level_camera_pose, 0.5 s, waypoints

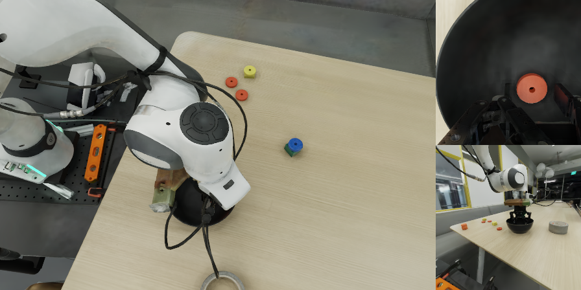R -16 708 226, 0 100 0, 8 0 100, 51. Camera 731, 0 89 46, 100 0 0
R496677306500600500508500600051

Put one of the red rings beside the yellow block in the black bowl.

R497657312500600500508500600052
